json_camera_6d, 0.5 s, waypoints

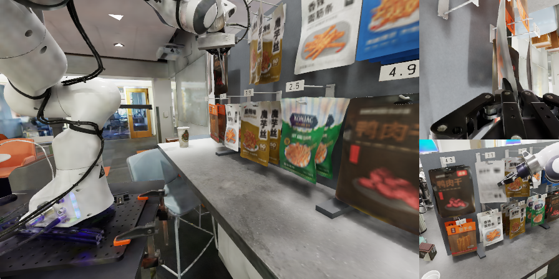R 49 -382 784, 19 28 94, -98 0 20, 7. Camera 291, -3 -98 -19
{"arm": {"position": [0.049, -0.382, 0.784], "rotation": [-0.062, 0.959, -0.278, -0.979, -0.005, 0.202], "gripper": 0.007}}

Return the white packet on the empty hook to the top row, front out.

{"arm": {"position": [-0.013, -0.358, 0.734], "rotation": [-0.161, 0.956, -0.247, -0.917, -0.053, 0.395], "gripper": 0.007}}
